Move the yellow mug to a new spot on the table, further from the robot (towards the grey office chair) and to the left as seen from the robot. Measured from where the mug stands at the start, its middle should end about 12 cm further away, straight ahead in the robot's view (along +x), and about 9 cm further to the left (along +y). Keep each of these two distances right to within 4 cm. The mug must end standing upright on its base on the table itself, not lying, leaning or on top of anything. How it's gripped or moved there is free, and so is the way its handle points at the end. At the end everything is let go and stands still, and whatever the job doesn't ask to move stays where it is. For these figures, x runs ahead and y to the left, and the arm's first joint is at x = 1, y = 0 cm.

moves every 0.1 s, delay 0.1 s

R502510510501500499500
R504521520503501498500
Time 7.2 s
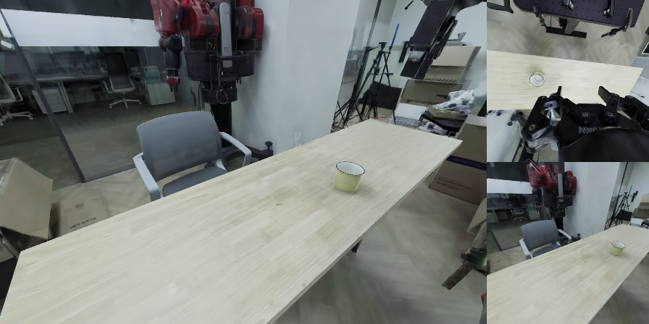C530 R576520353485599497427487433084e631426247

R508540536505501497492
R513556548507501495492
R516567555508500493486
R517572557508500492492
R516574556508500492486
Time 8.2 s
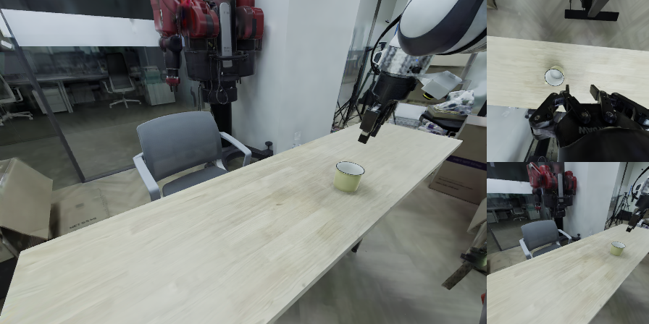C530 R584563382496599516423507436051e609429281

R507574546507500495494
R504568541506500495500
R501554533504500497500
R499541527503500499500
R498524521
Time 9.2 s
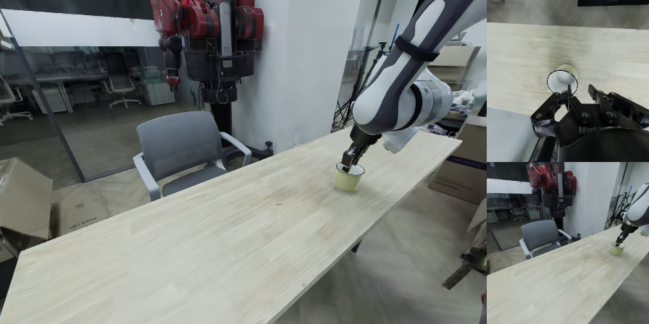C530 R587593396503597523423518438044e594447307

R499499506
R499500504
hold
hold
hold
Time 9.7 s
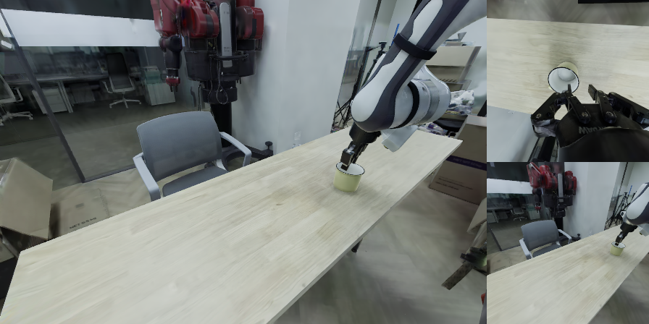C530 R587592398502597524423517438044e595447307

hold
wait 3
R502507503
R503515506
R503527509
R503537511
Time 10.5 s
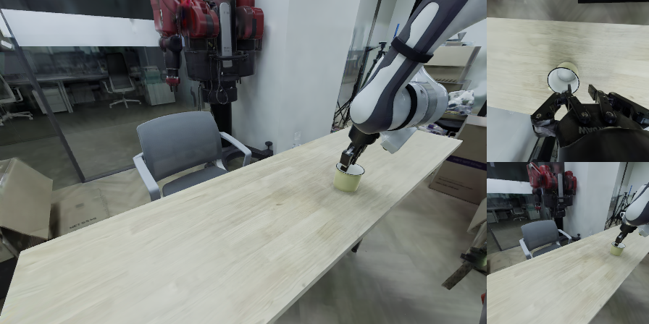C530 R587594399502597524423517438044e595449309

R502537511
R501533510
R500523509
R499515508
R499507506
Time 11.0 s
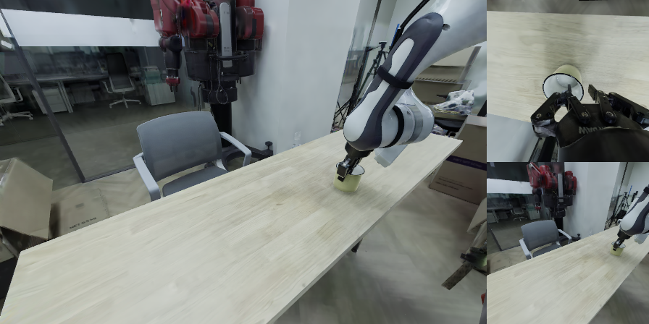C530 R588606401503597524423517438044e594457316

R499503504
R499500502
hold
R499499501500499500460
R499500500500499500460
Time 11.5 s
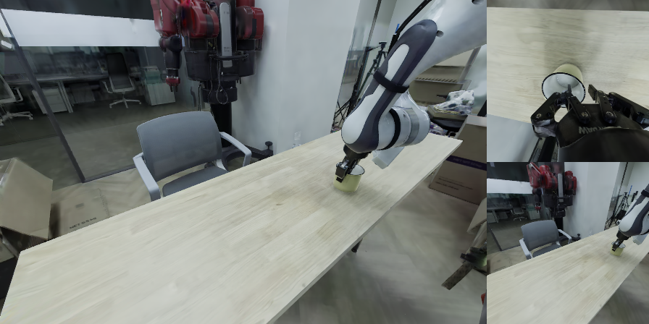C530 R588607402502597524423517438042e594458317

R500500500500500500460
R500500500500500500469
R500500500500500500479
R501500500500500500488
R501500500500500500490
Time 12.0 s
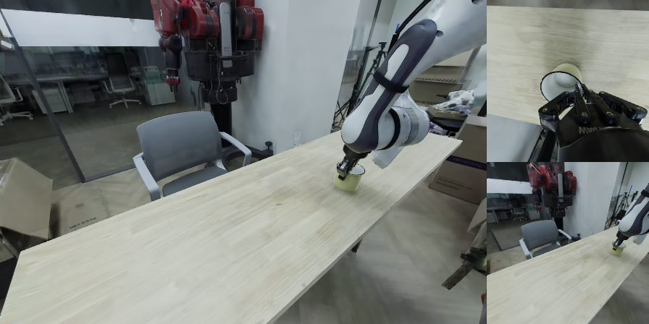C530 R588607402502597524424517438010e594458317

R501500500500500500490
R501500500500500500490
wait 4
R499492500
R498484500
R490472502
R482460504
R483462503
R487468500
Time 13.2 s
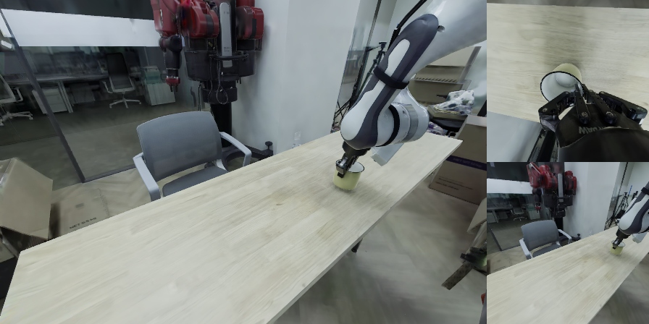C530 R586604404502597525424517437010e594457316

R493478497
R498485495
R500489495
R499489495
R498489495
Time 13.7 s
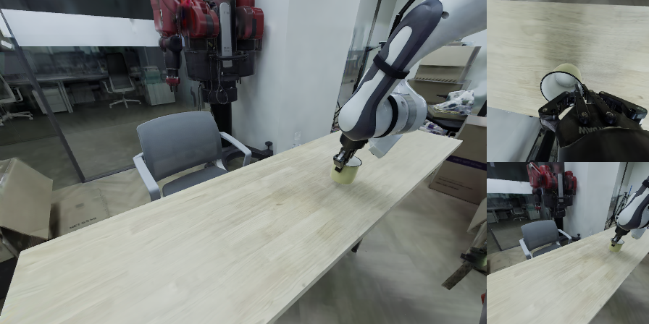C530 R584600404502597525424517437010e593454314

R498490495
R499493495
R501497496
R502500498
R502502499
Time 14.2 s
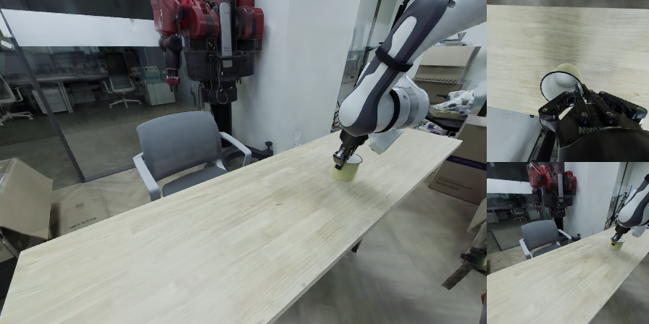C530 R583597403502597524423517438010e592452311

R501502501
R500501502
R500501503
R500501503
R500501503
R500501503
R500501503
R500501503
R487499506
R474496509
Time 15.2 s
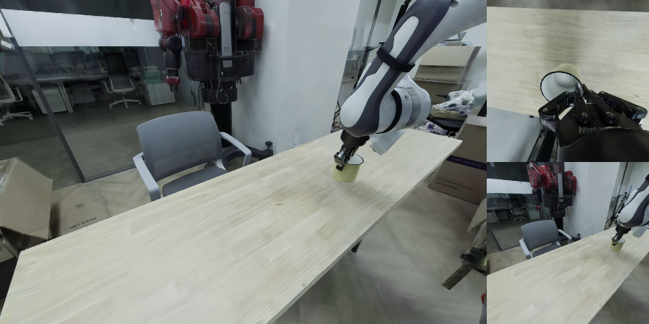C530 R583597403502597524424517438010e592452311

R452496515
R434497518
R426507521
R424518523
R442531521
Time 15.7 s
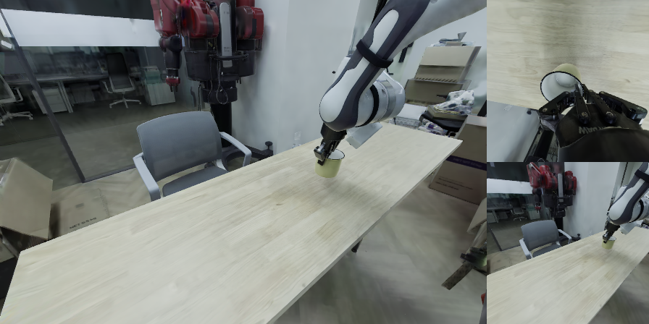C530 R564594407500597524423516438010e586454310

R460539519
R479538516
R490534513
R495526510
R496519508
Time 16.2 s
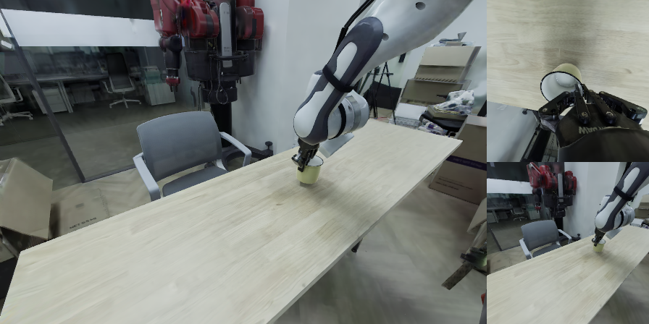C530 R552603410502597524424517438010e578464313

R496512507
R496508506
R497507505
R497506504
R498507503
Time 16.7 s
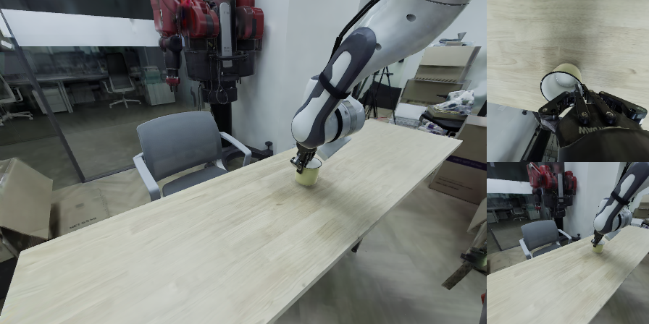C530 R551606411502597524424517438010e576467314

R498507502
R498505501
R498503501
hold
hold
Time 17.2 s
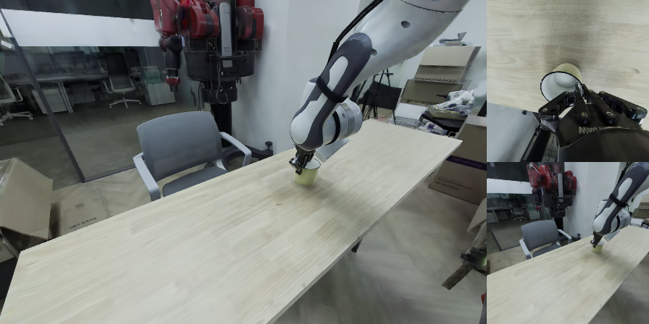C530 R551607412502597525424518438010e576469315

R500500498
R500500497
R500500497
R500500498
R500500498
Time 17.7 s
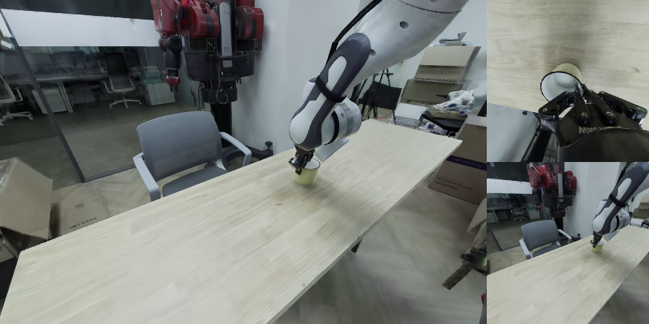C530 R551607412502597524423517438010e576469315

hold
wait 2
R501500498500500500534
R501500498500500500534
R501500498500500500533
R501501498500500500524
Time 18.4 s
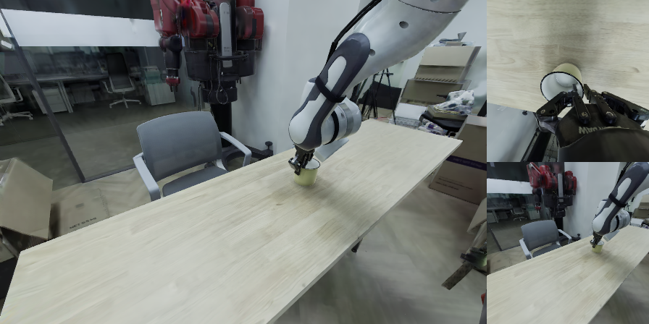C530 R550607412502597524423517438024e575469315

R501501499500500500514
R502501499500500500505
R502501499
R501501499
R501500499
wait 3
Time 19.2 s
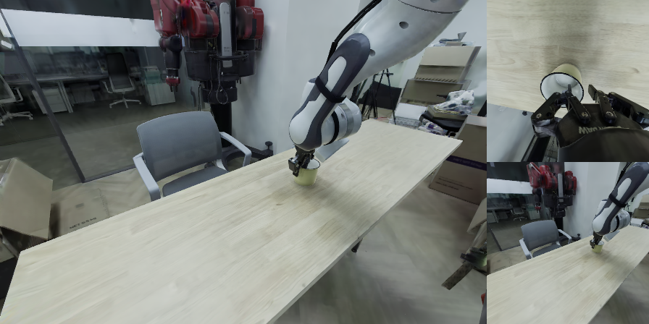C530 R551607412503597524423517438043e575468314

hold
R500488497
R500476494
R501457487500500500540
R501440479499500500540
R505431470499500500538
R508427463498500500529
R512440462498500499520
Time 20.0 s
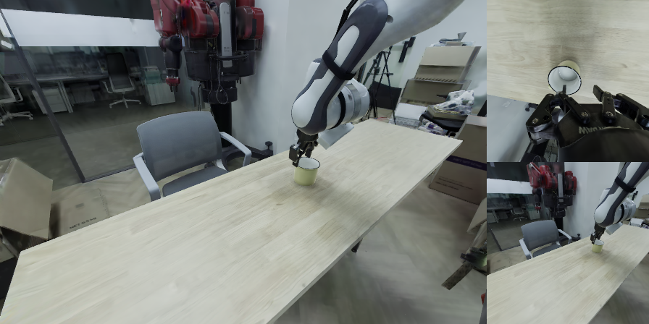C530 R550593410502597526423518438069e577459308

R514453464498500499510
R512472473
R509486481
R506494489
R503497494
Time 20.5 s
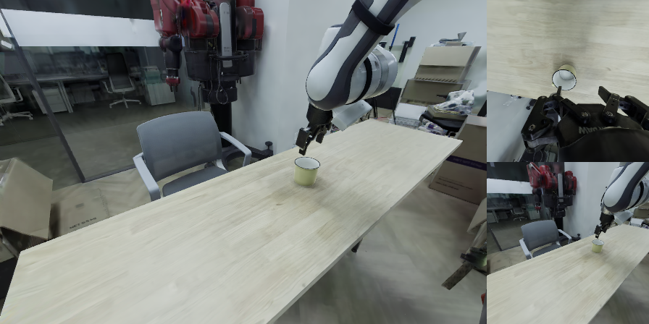C530 R553579401501597525424517438084e582446299

R502497497
R501496498
R500495498
R500496498
R500497498
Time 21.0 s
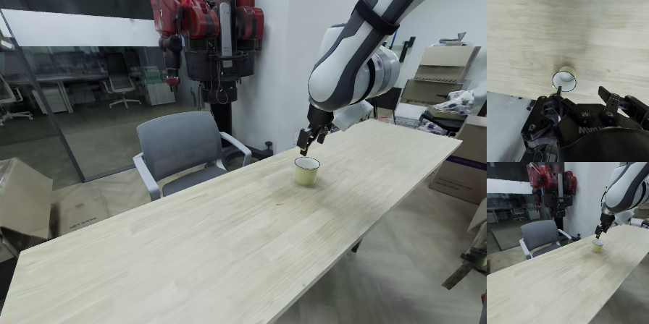C530 R554579400502597525424518438084e583446298

R501498499
hold
hold
hold
hold
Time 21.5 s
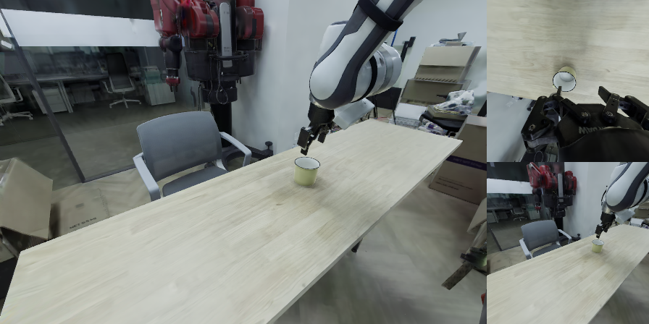C530 R554578400503597524423518438084e583445297

hold
hold
hold
hold
hold
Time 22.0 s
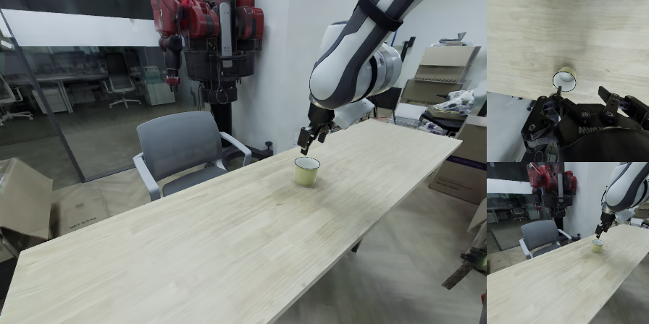C530 R554578400503597524423518438084e583445297

hold
hold
hold
hold
hold
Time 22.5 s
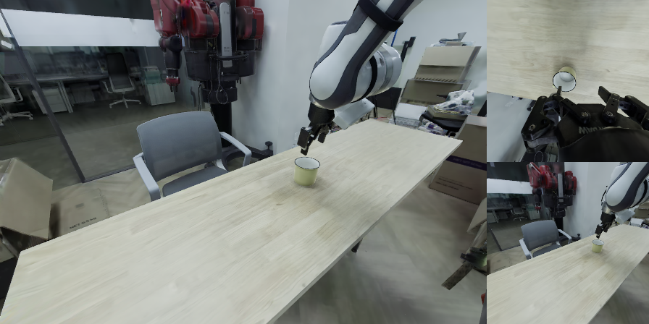C530 R554578400503597524423518438084e583445297

done
